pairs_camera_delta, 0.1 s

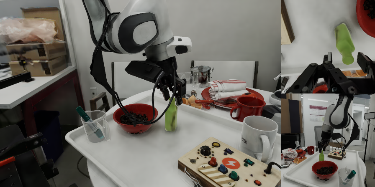R 109 22 649, 28 81 51, -58 -28 76, 48. Camera 403, -6 -92 -39

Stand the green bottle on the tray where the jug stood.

position x=-2 y=-2 z=-2 rotation rx=-0.1 ry=-0.2 rz=+0.1 grip=-1
